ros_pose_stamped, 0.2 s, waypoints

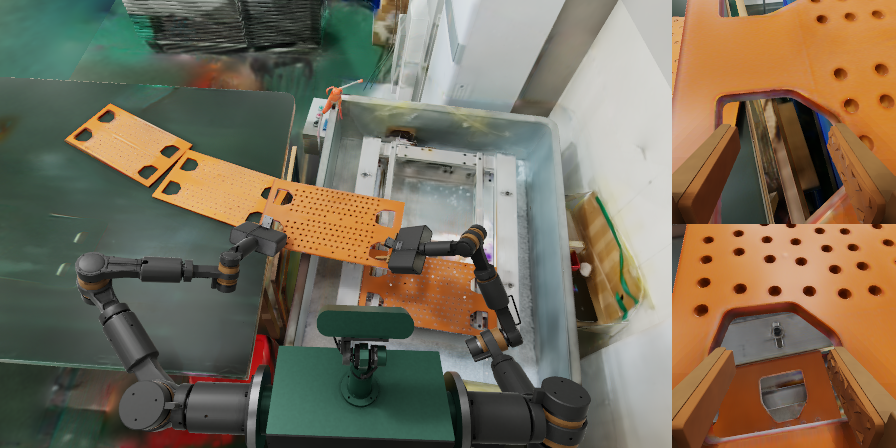R 489 -89 111, 29 70 -66, 95 -31 8, 42. L 554 254 116, 72 -24 -65, -31 -95 0, 40. Camera -113 49 1237, 52 1 -85, 3 -100 1
right_pose: {position: {x: 0.4887, y: -0.0889, z: 0.1108}, orientation: {x: -0.728, y: -0.548, z: -0.356, w: 0.210}}
right_gripper: {position: 0.0418}
left_pose: {position: {x: 0.5536, y: 0.2543, z: 0.1155}, orientation: {x: 0.897, y: -0.143, z: 0.412, w: 0.067}}
left_gripper: {position: 0.0400}

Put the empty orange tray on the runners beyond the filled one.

right_pose: {position: {x: 0.5027, y: -0.1535, z: 0.1090}, orientation: {x: -0.723, y: -0.553, z: -0.359, w: 0.204}}
right_gripper: {position: 0.0720}
left_pose: {position: {x: 0.5614, y: 0.1898, z: 0.1137}, orientation: {x: 0.895, y: -0.143, z: 0.417, w: 0.065}}
left_gripper: {position: 0.0719}
